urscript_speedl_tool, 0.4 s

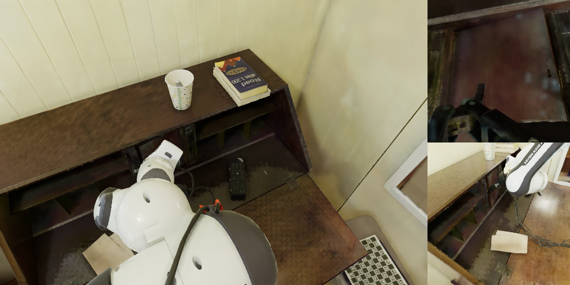R -194 765 542, -20 70 69, -96 -1 -27, 89. Camera 897, 0 77 63, 100 0 0

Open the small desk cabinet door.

speedl(in_tool([-0.005, -0.023, 0.005, 0.00, 0.00, 0.00]), a=5)
rq_move(1)
